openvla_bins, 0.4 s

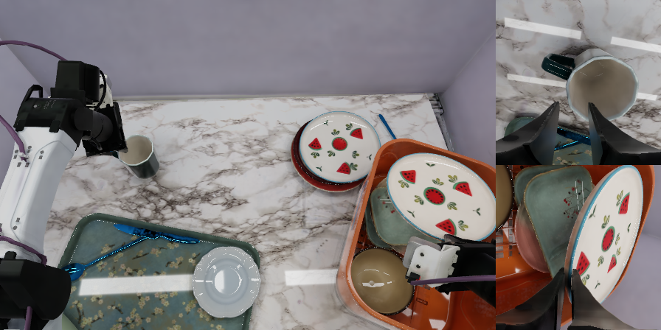R 350 134 568, -23 -28 93, 13 -96 -25, 7. L -297 -42 728, -8 -1 100, 97 -21 7, 31. Camera 772, 0 -45 -89

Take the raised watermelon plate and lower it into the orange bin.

128 129 128 127 128 127 0 128 128 129 127 129 128 87
